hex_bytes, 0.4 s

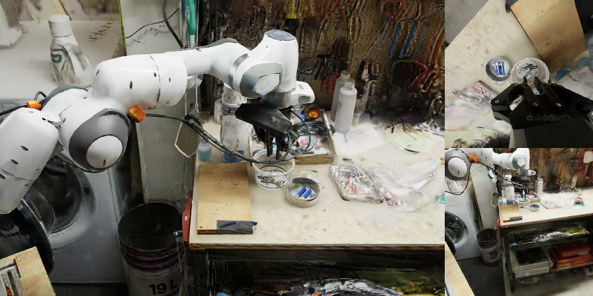R 140 816 1067, 3 100 1, -79 1 61, 25. Camera 913, 0 60 80, 100 0 0

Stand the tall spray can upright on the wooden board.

8ED8D65ED6F93F957E477
